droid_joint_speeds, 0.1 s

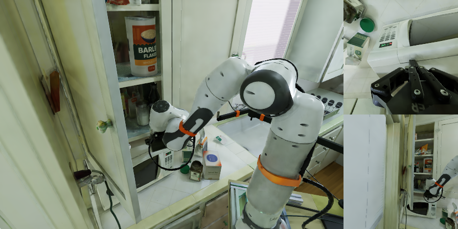R joints -32 1 6 -140 -32 158 57, 501 -249 283, 20 -32 -92, 82 57 -2, 0. Camera 234 466 940, 21 -83 -51, -97 -24 0

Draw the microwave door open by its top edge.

[-0.01, 0.02, 0.00, -0.03, -0.08, 0.05, 0.07, 1.00]
